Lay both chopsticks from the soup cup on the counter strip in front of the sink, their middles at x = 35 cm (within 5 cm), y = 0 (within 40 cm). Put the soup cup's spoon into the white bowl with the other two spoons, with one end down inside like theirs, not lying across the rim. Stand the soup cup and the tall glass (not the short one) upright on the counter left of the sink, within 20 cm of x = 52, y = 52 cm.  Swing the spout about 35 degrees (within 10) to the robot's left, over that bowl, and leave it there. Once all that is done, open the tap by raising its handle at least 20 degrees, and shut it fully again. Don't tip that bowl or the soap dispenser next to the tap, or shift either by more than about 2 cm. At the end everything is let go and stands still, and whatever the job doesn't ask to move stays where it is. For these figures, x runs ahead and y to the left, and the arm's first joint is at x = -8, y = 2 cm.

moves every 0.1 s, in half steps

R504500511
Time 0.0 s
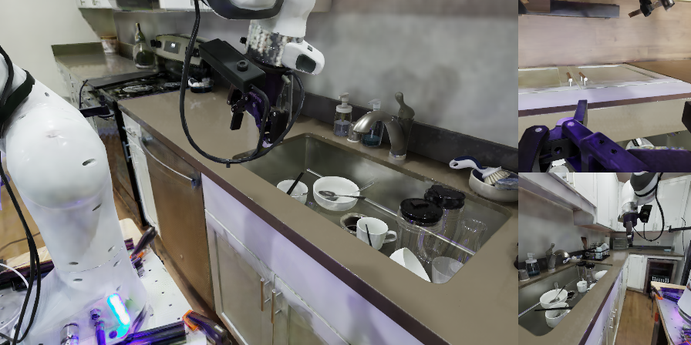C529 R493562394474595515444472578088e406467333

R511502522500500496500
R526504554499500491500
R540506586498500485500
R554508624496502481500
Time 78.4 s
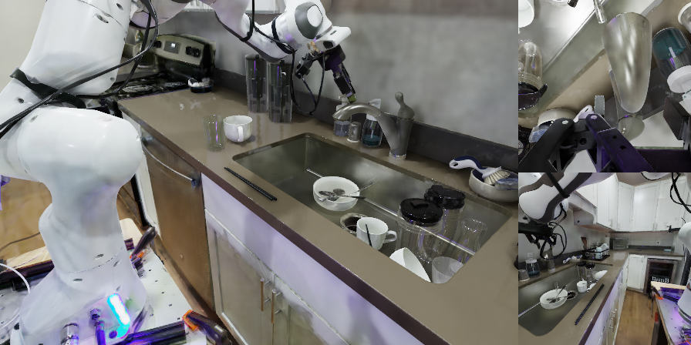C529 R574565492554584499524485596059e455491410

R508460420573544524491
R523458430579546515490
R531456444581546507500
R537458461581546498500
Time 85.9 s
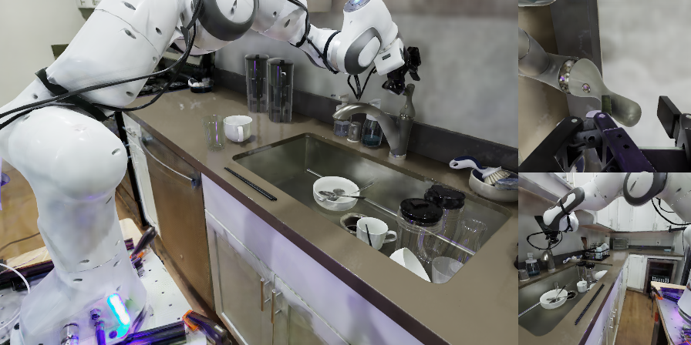C529 R616558491566566537557425533049e477505407

R475540485
R463540478
R456536473499500505500
R450534472497500507500
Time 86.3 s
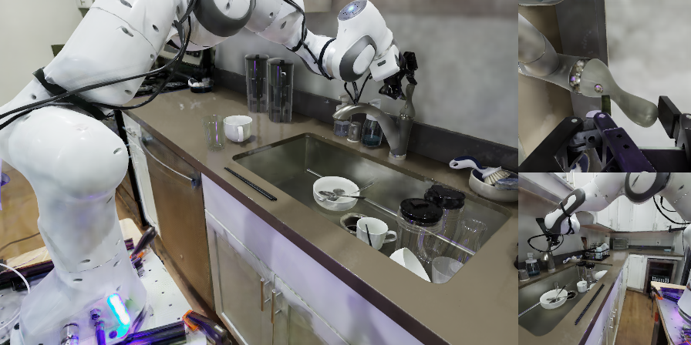C529 R613560489567564537556423532049e475502407

R449534470497498507500
R448536468497498507500
R451540469496498509500
R456542470495498510500
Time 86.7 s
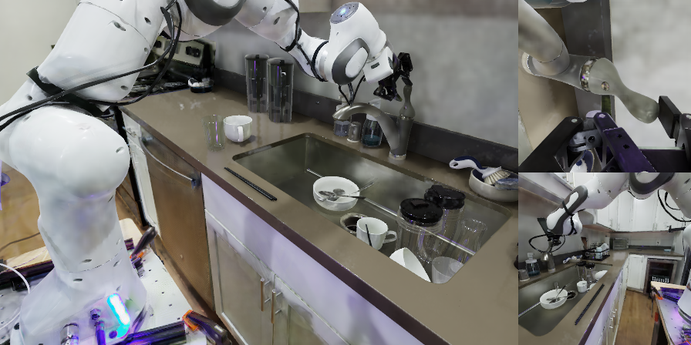C529 R609561487568563537555423531049e472498406

R461544474495496510500
R467544476493496509500
R468544477493496509500
R470544478493496509500
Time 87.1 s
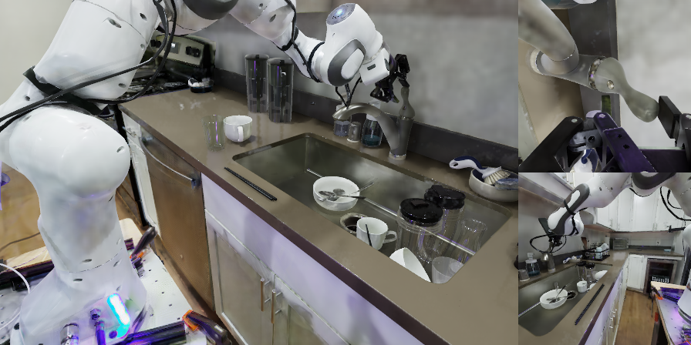C529 R607561486568564537556423530049e470496405

R474544480493496509500
R478542483493496509500
R481540484493496509500
R484540484493498509500
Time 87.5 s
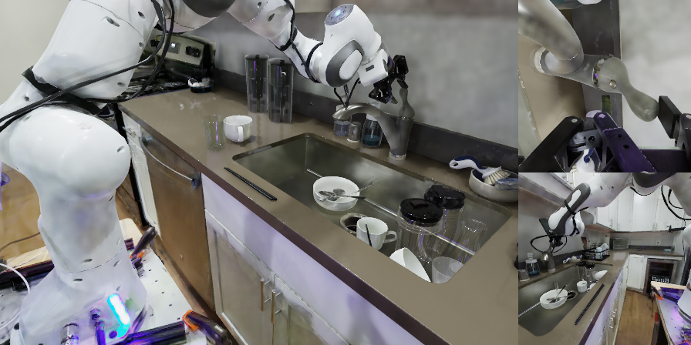C529 R606562486567564537556423531049e470495405

R485540486493498509500
R485538486493498509500
R486538488495498508500
R489532490497498507500
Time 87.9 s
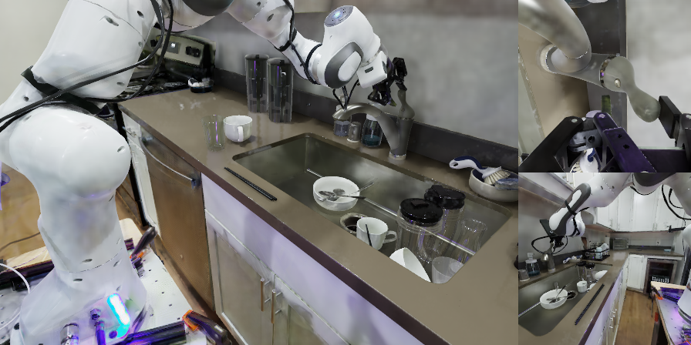C529 R605564485567565537557424532049e469494404

R491526493497498507500
R494522494496498505500
R496518498
R499512498
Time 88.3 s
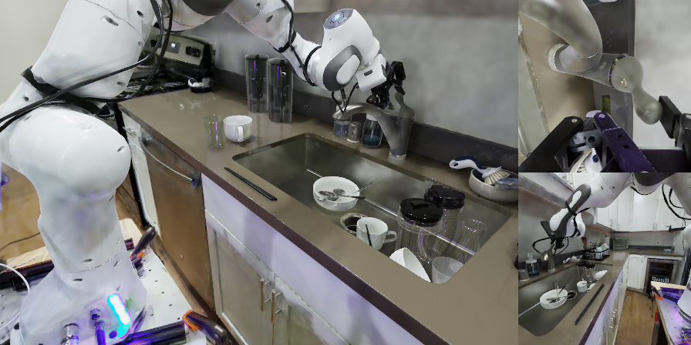C529 R604566484565566537557425533049e469494404

R500506500
hold
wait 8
R504490502
R508478505
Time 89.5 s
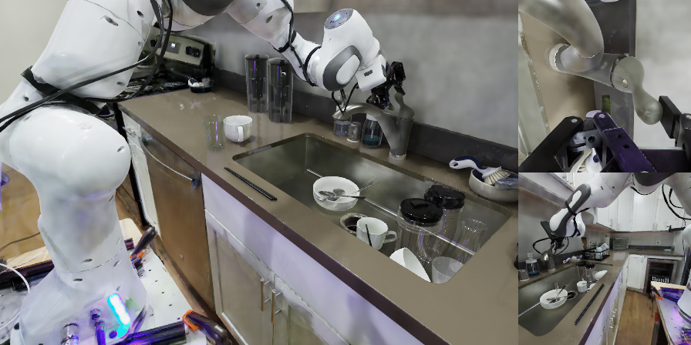C529 R604566484565567536557425534049e469494404

R497462499
R490448495
R463434478502500499513
R439422460502500496514
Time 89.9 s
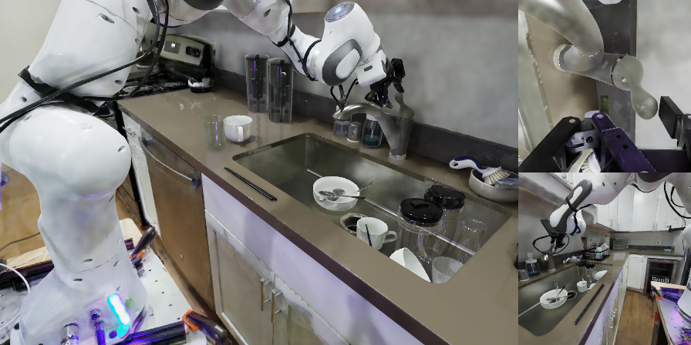C529 R601564482563568536559427534056e467491402

R420424448502500496530
R410428440501500495520
R424440448501500495526
R444450457502500492517
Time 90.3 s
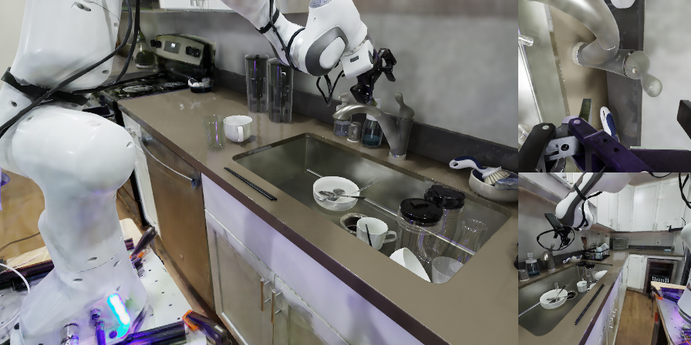C529 R589558476562570536561429535085e458481397

R470456474504502491507
R493460485503502489500
R507460496503502489500
R514458501504502488500
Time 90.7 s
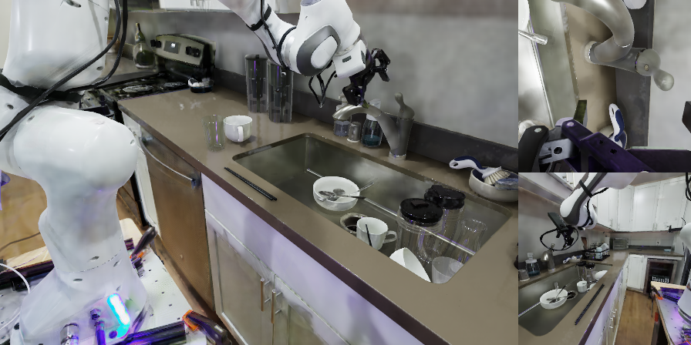C529 R584559472561571536562430535088e455477394

R519454505504502488500
R519454505504502488500
R518460506504502491500
R513472506504502495500
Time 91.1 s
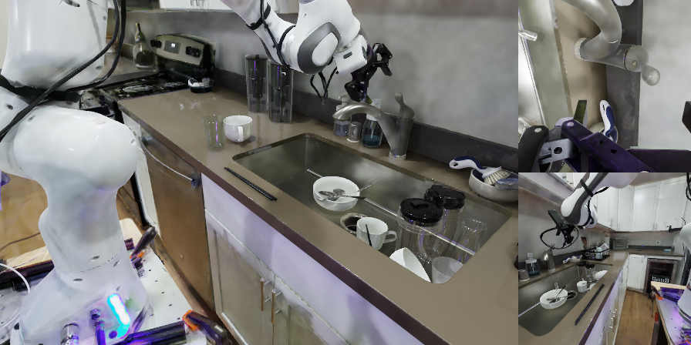C529 R586555472564568536559427535088e454477393

R509484507
R508494505
R508500505
R507502503
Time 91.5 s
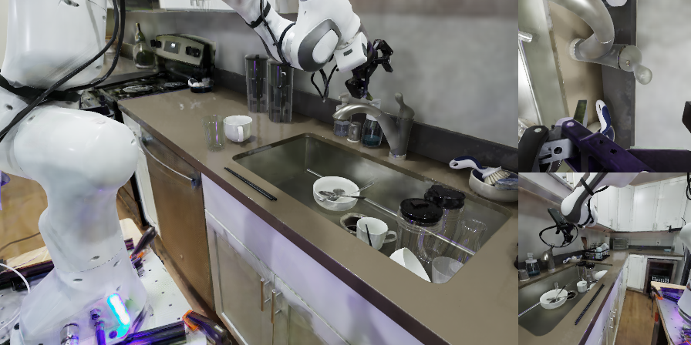C529 R586553473564567537558426533088e454476393

R507504503
R505504501
R505504501
R505506501
R505506501
R503504501
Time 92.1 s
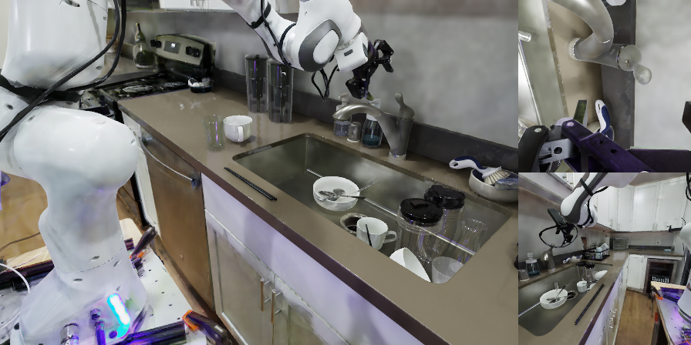C529 R586553473564567537558426534088e455477393

hold
hold
hold
hold
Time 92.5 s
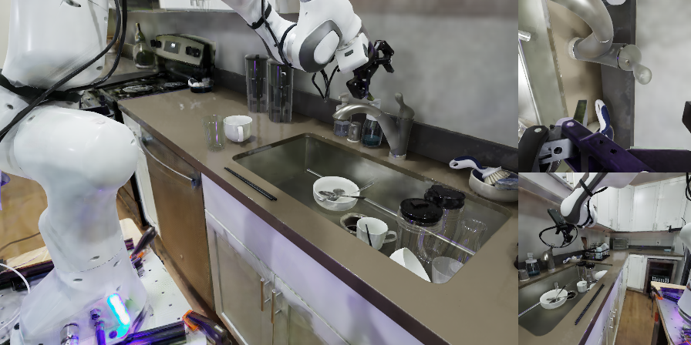C529 R587553473565567537558426534088e455477394

hold
hold
hold
hold
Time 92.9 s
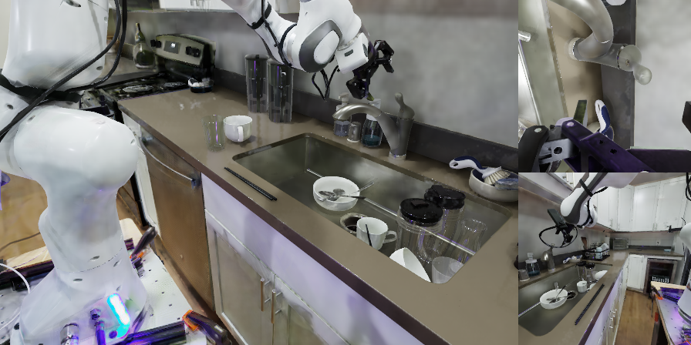C529 R587553473564567537558426534088e455477394

hold
hold
hold
hold
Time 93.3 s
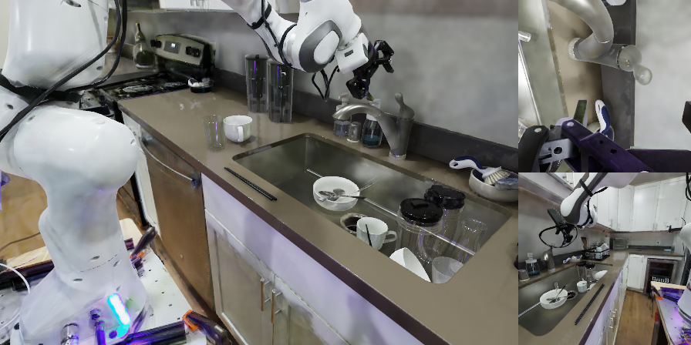C529 R587553473564567537558426534088e455477394

done
